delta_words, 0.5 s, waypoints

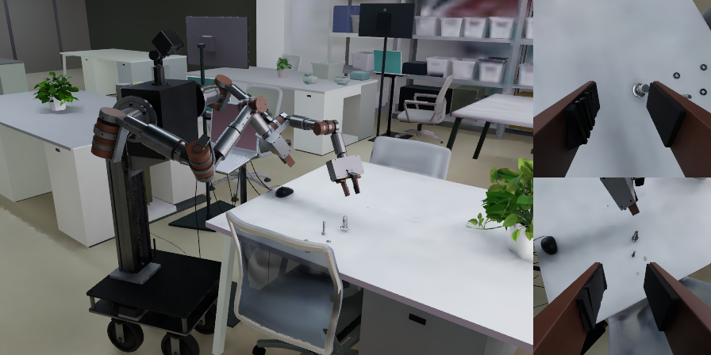R 82 555 1703, 56 79 26, 44 -1 -90, 36. L 351 715 1790, 25 86 -44, -87 1 -48, 44. Camera 875, 0 34 94, 100 0 0

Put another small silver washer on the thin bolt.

R right 3 down 5 tipaway 1 close 2 L right 1 up 13 away 3 tipleft 1 close 1
